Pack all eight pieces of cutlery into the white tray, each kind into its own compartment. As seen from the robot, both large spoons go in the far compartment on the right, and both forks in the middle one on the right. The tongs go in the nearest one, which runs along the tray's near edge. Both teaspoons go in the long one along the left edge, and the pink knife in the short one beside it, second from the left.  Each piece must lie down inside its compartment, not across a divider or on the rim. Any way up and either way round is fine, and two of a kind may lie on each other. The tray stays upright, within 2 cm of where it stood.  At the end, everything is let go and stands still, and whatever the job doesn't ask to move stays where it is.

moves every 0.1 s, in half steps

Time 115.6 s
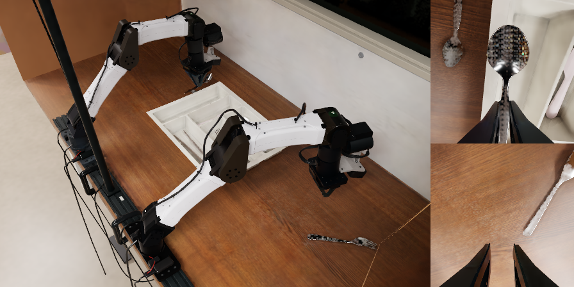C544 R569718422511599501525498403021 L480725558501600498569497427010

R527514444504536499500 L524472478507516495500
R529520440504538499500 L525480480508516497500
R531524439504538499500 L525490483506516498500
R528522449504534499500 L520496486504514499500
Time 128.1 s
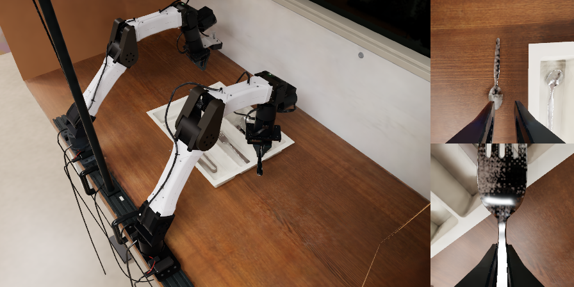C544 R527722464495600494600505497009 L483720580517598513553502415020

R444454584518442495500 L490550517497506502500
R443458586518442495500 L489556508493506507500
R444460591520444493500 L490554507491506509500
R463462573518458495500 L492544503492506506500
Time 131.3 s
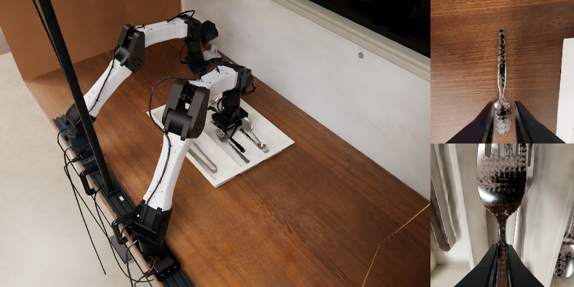C544 R506729493496600501581503558009 L481736582511599505550499413020

R502490499
R503492500
R502496499
hold
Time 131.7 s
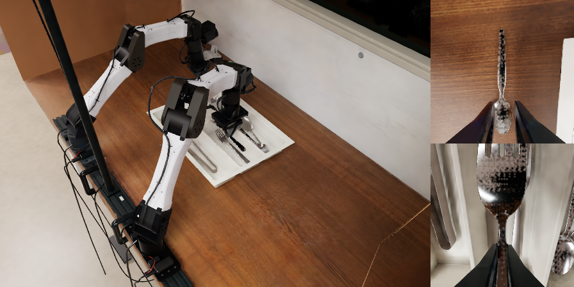C544 R506728493497600502581502558009 L481736582511599505550499413020

hold
R503518500 L501512502500500500514
R503536500 L502524506498500501514
R502550499 L503536508500500503508
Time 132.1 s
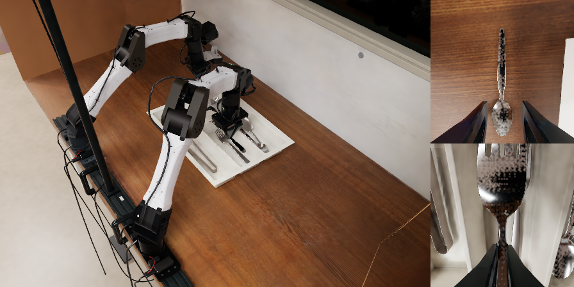C544 R506731493497600502581501558009 L481738582510599504550499413033

R500554497 L504540509
R499542496 L505522511
R499540496 L504516509502500499500
R500542497 L502522506
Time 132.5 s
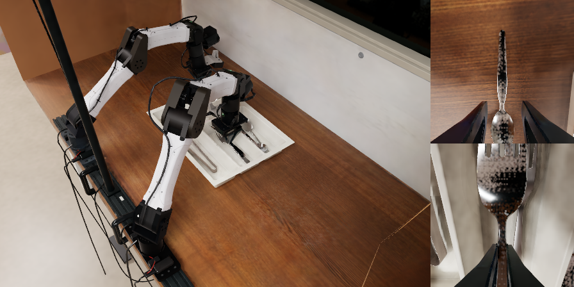C544 R506736493497600503581500558009 L482742583509599504550499413033

R500542497 L503526508
R499542496 L502524506
R498542494494500502500 L501522504
R498544494494500502500 L501522504
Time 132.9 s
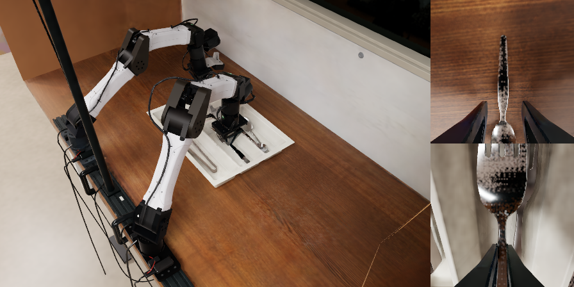C544 R506738494498600504581499558009 L483745583510599505550499413033

R500542493494500502500 L497520502
R500542493492500503500 L496524501
R498544494492500503500 L496526501
R498542494492500503500 L496522501
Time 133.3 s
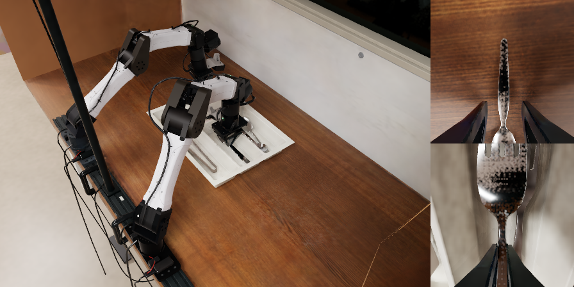C544 R506739494498600505581499558009 L484746584510599505550499413033

R499542491492500503500 L494518499
R499540491492500503500 L494514499
R499538491492500503500 L494512499
R500536493492500503500 L494512499
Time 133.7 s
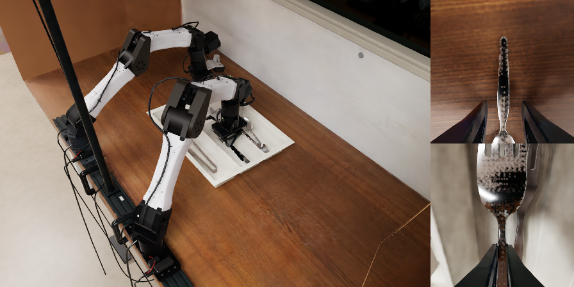C544 R506740494498600504581499558009 L483748584510599505550499413033

R500536493492500503500 L496506501
R500534493492500503500 L496506501
R498522494 L496506501
R499510496 L496506501
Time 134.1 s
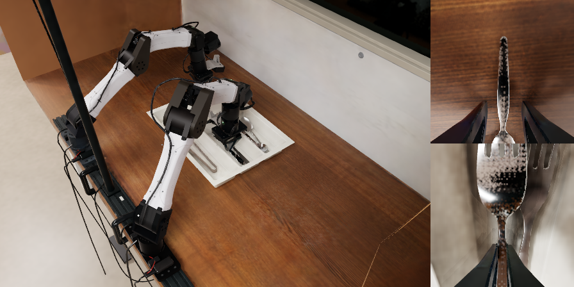C544 R505744493496600502581502559009 L483748584510599505550499413033

R502504499 L496506501
L496506501
L496506501
L496506501
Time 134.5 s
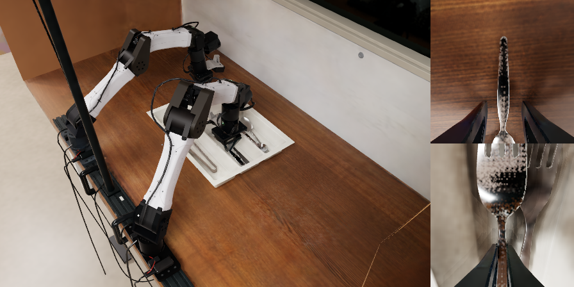C544 R505744493496600501581502559009 L483748584510599505550499413033

R503498500500500500514 L496506501498502501495
R503498500500500500511 L496506501498500501495
R503498500500500500505 L497506500498500501491
L498506497498500501491
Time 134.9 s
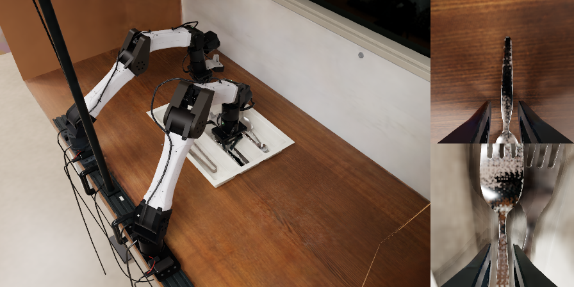C544 R505744493496600501581502559020 L483748584510599505550499413024

L499506496498500501491
L500506493498502501491
L501506492498502501491
R502496503 L502506489497502502492
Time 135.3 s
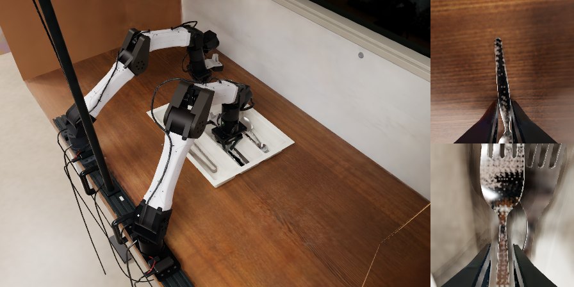C544 R505745493496600501581503559020 L482748586510599506550500413012

R502496503 L500506490497502502494
R501496504 L502506489496502501495
R501496504 L503504490497502500495
R502496503 L502506489496502501495
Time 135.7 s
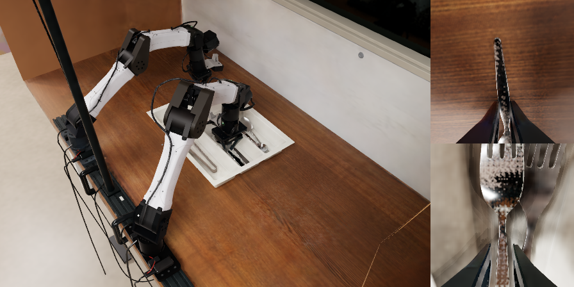C544 R505744493496600501581502559020 L482748586509599506550500413011

R502496503 L502506489496502501506
L502506489
L502506489
L502506489
L502506489
L502506489
L502506489
L502506489
R503478500 L502486489497500500500
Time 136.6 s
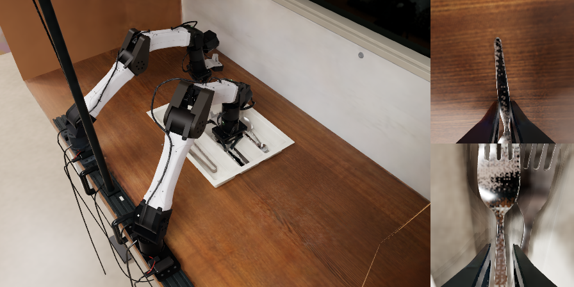C544 R505744493496600501581502559020 L482748586509599506550500413011

R505456504 L499464488499500498500
R510430508502502499500 L500432486501500494500
R512414511 L497398485504500492500
R517408503503512498500 L495368476508500490500
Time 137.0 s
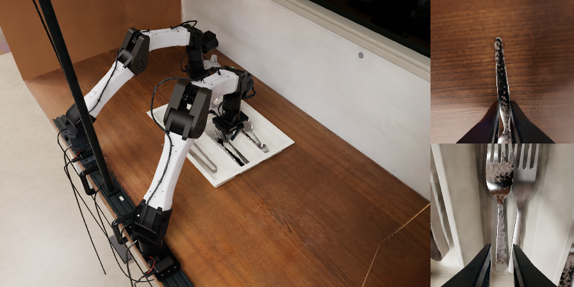C544 R506732494496600500581503559020 L479746583506600502550498413011

R520408493503520498500 L498340477512500486500
R517444490502518499500 L507356485513500484500
R525458470503526498500 L505370472512500486500
R528462449502530499500 L496386456509498491500
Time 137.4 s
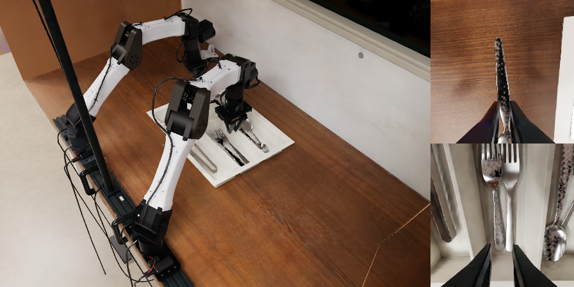C544 R509724493496600501585503552020 L477734579508600502549498413011

R521462443500528500500 L493398456507498493500
R520456432499532498500 L493398449509496491500
R519458423500536497500 L483402438507496493500
R514468429499532498500 L485412444507496493500
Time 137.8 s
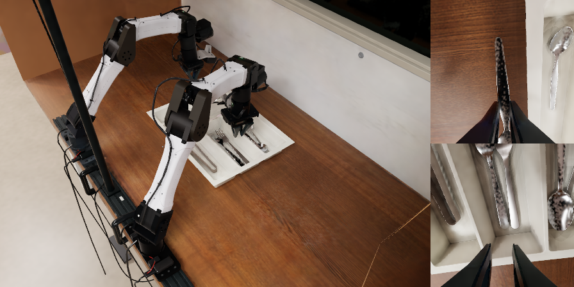C544 R513719483496600500592503539020 L474727569505600500548497412011

R517472424500534500500 L486418442510496490500
R517478420502538499500 L479426436510494490500
R514482429502534499500 L486430446512494489500
R515482428500534497500 L487434443514494488500
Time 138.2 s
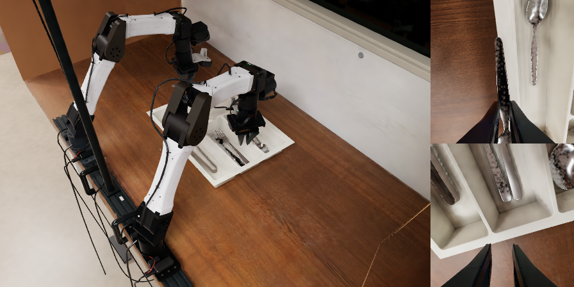C544 R517718472496600499597504523020 L469724558504600498548497412011

R515484424500536497500 L485442440515492487500
R512488430500532497500 L483446448512492489500
R514488426502534496500 L485452447514492488500
R516490425502532496500 L484462450514492488500
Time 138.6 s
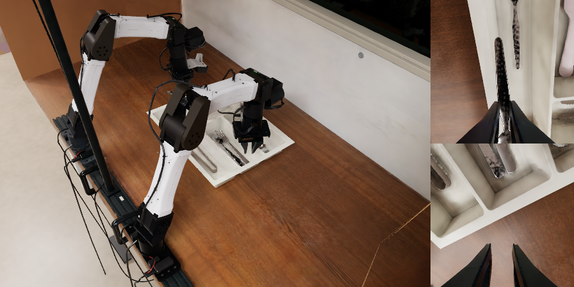C544 R520717461497600500600504508020 L465724547504600498548496412011

R512492430500530497500 L484466453513494491500
R511496436500526497500 L492472464512494489500
R505500445500520497500 L498478480514492488500
R503500449500518497500 L497482485514492488500
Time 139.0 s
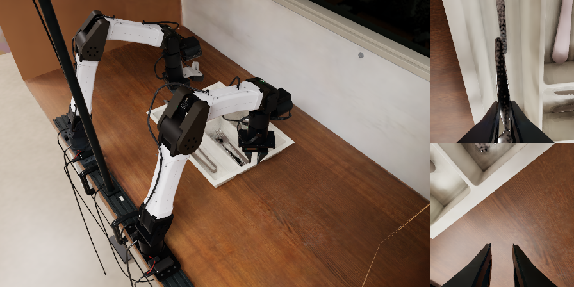C544 R523718452497600499600503496020 L462728540504600499549497413011

R502498454500516497500 L499478488512494489500
R499496464502514496500 L504470495512494489500
R499500471502512496500 L508468501514494488500
R497502475500510497500 L511468505514496488500
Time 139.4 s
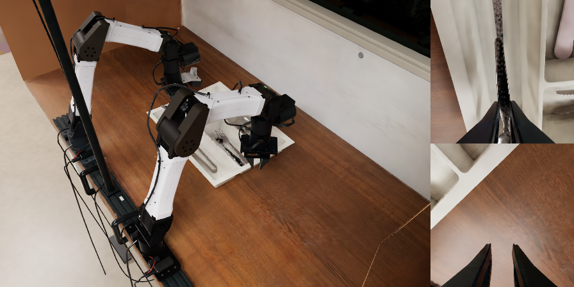C544 R524720448497600500600503491020 L460731537503600499549497413011

R495504476502508499500 L511470505514496488500
R494504475502508499500 L512470506512496486500
R494506475502508499500 L512470506512496486500
R494502477500508497500 L512468506514496488500
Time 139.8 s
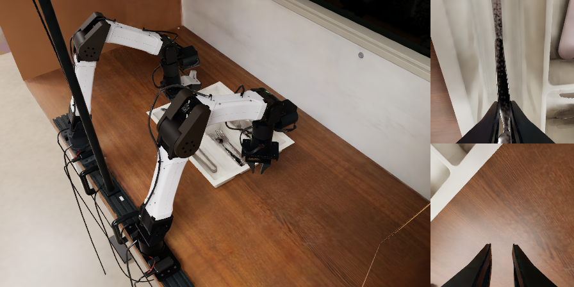C544 R525722446497600499599503488020 L460734537504600499550497413011

R493498483502506496500 L513462508512496489500
R492494486502506496500 L514458510511496488500
R494490487502506496500 L515456511512496486500
R494490487 L515456511512496486500
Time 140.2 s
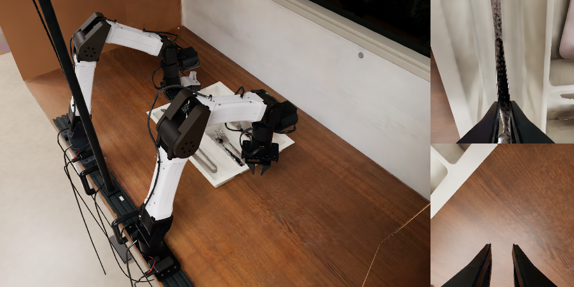C544 R525722446497600499599503488020 L460734536504600499549497413011

R492492489 L514456510511496488500
R492492489 L514454510511496488500
R496492491 L514460510512498489500
R498496494 L512474506507498493500
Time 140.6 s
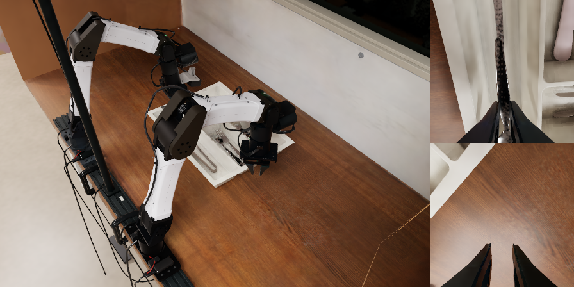C544 R524721444499600500599501486020 L461730537508600503550499414011

R498500497 L509486506505498497500
L508492504
L508492504
L508492504
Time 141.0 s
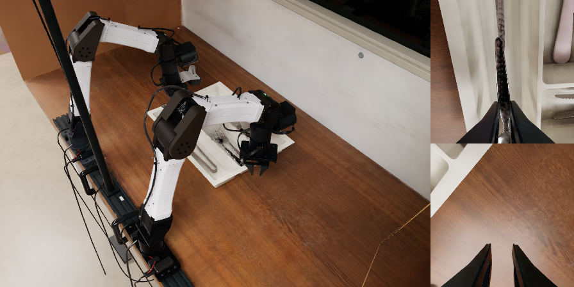C544 R524721444499600500599501485020 L461729537508600504551500414011

L506496501
hold
hold
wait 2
L500518500
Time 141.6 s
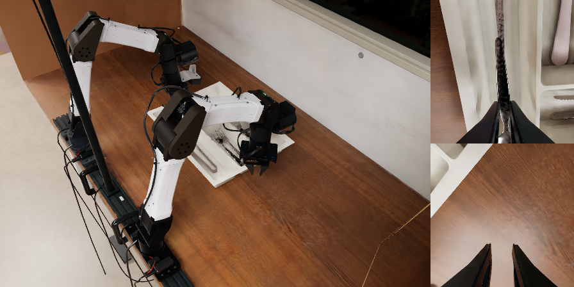C544 R524721444499600500599501485020 L462729538509599505551499414011

L501536502
L496556498
L483574493496500508500
L472570488493500515500
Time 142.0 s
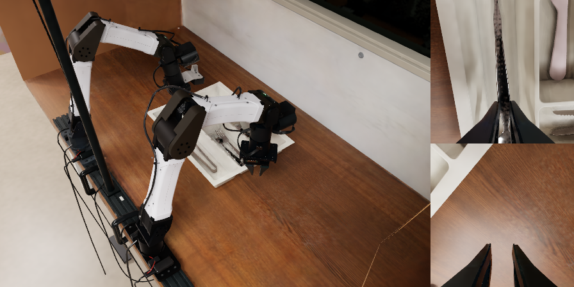C544 R524721444499600500599501485020 L465731539515599508551499414011

L472570488493502515500
L475570488493502515500
L473572490493502515500
L472568488493500515500
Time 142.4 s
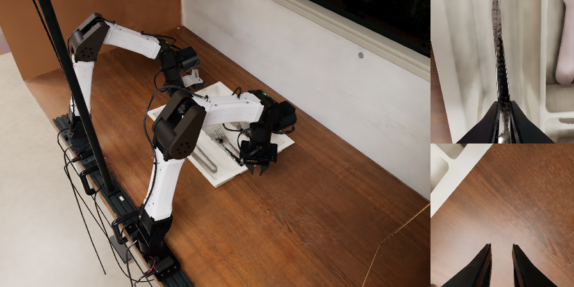C544 R524721444499600500599501485020 L466736539515599507551499414011

L472564488493500515500
L472560488493502515500
L472558488493502515500
L470558489493500515500
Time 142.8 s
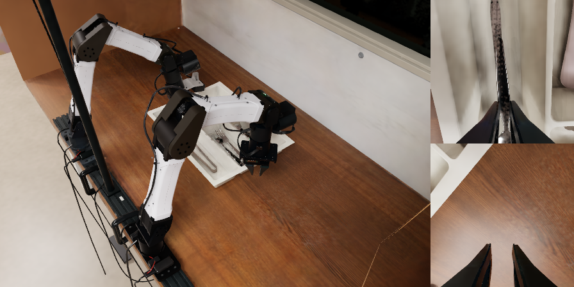C544 R524721444499600500599501485020 L466739539515599507551499414011

L470558489495500513500
L470554489495502513500
L469550487493502515500
L470546489493502515500
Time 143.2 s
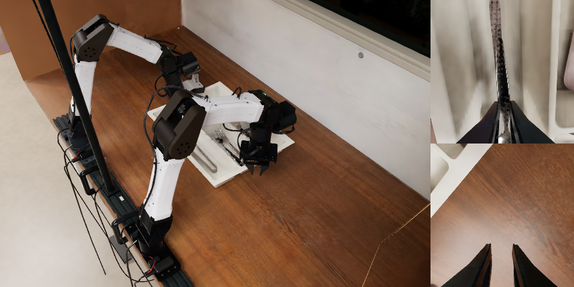C544 R524721444499600500599501485020 L465740539515599507551499414011

L472544488493500515500
L472542488494500512500
L473542490494502512500
L477534492495502511500
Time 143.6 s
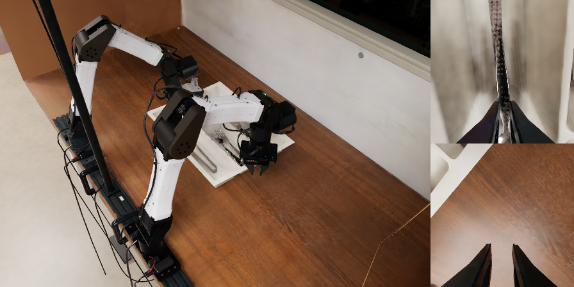C544 R524721444499600500599501485020 L463744538511599506551499414011

L487520495497500507500
L494508499
L496502501
hold
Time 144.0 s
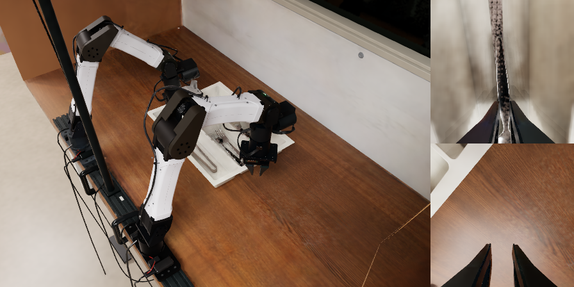C544 R524721444499600500599501485020 L462746537509599505551499414011

L498502501500500500514
L500500503500500500509
hold
hold
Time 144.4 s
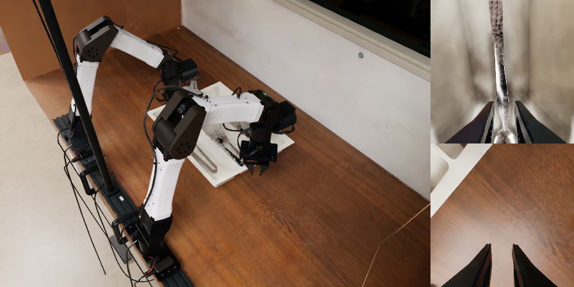C544 R524721444499600500599501485020 L462746537509599505551499414020

hold
hold
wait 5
L502474499
L502450499
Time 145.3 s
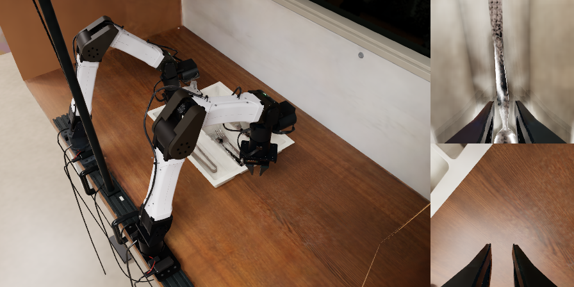C544 R524721444499600500599501485020 L461746537507600504551500414020

L506414501
L520380511503500490500
L518360512501500492500
L510354510501500494500
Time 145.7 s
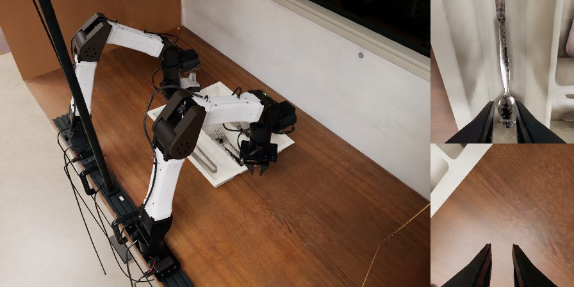C544 R524721444499600500599501485020 L459733536499600501550501414020

L492386506499500496500
L480418507501500494500
L472440505499498496500
L475448506499498496500
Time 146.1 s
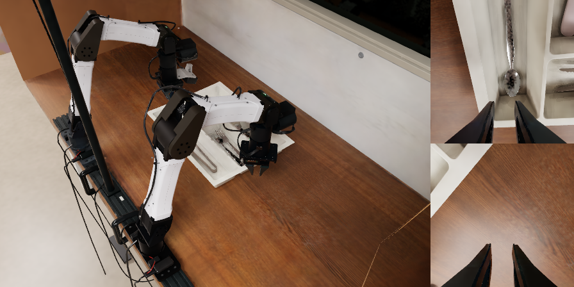C544 R524721444499600500599501485020 L454725536495600498550501413020

L485452506500498493500
L488458504501498492500
L488462504502500489500
L487466502500500490500
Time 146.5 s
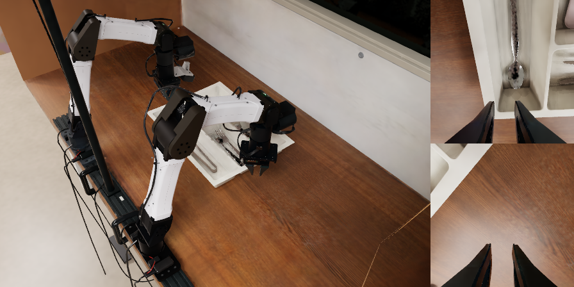C544 R524721444499600500599501485020 L452722537495600498550501413020

L480472499500498493500
L475480496
L474482494
L479480495498498497500
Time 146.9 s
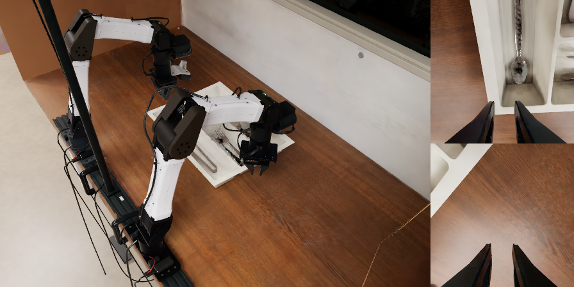C544 R524721444499600500599501485020 L449722537495600498550501413020

L485478496
L489480495
L492480496
L492480496
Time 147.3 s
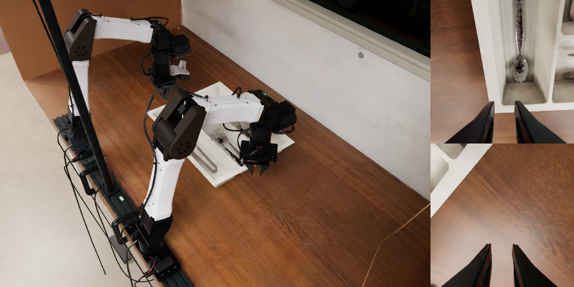C544 R524721444499600500599501485020 L449722537494600498550501413020

L492480496
L493484497
L496490498
L496498498
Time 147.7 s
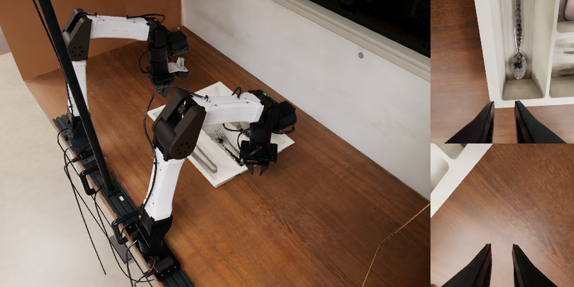C544 R524721444499600500599501485020 L448719536497600498551500414020

hold
hold
hold
hold
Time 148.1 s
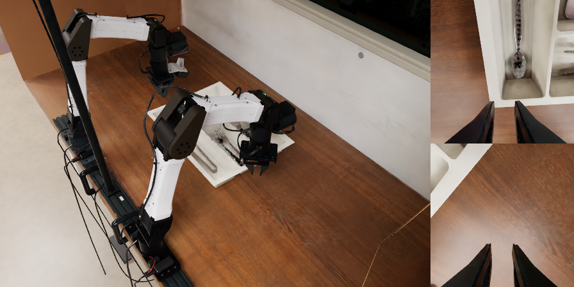C544 R524721444499600500599501485020 L448719536496600497551499414020

hold
hold
hold
hold
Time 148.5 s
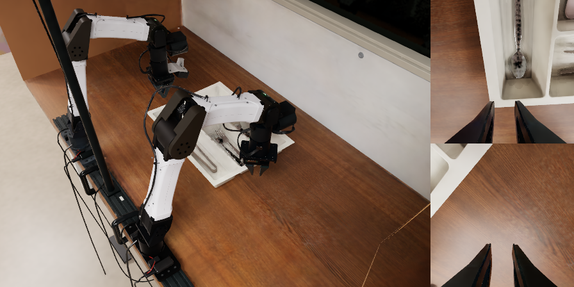C544 R524721444499600500599501485020 L448719536496600497551499414020

hold
hold
hold
hold
